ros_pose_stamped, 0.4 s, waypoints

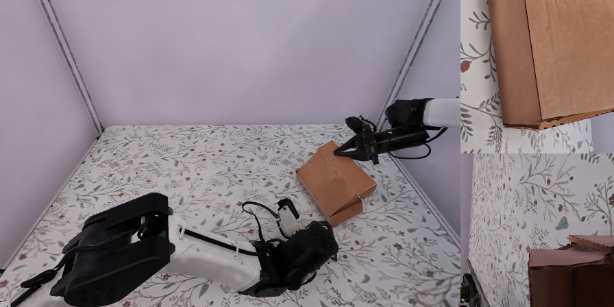R 434 -277 141, 14 89 -44, 16 -46 -87, 1. L 243 -200 63, 72 -61 -33, -1 -48 88, 28. Camera -91 8 578, 77 2 -64, 2 -100 -2
right_pose: {position: {x: 0.4340, y: -0.2765, z: 0.1409}, orientation: {x: -0.849, y: -0.031, z: -0.101, w: 0.517}}
right_gripper: {position: 0.0008}
left_pose: {position: {x: 0.2428, y: -0.2003, z: 0.0627}, orientation: {x: 0.792, y: 0.197, z: 0.338, w: 0.469}}
left_gripper: {position: 0.0279}

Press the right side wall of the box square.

right_pose: {position: {x: 0.4311, y: -0.2747, z: 0.1182}, orientation: {x: -0.829, y: -0.024, z: -0.080, w: 0.553}}
right_gripper: {position: 0.0000}
left_pose: {position: {x: 0.2464, y: -0.1980, z: 0.0586}, orientation: {x: 0.799, y: 0.193, z: 0.349, w: 0.451}}
left_gripper: {position: 0.0280}
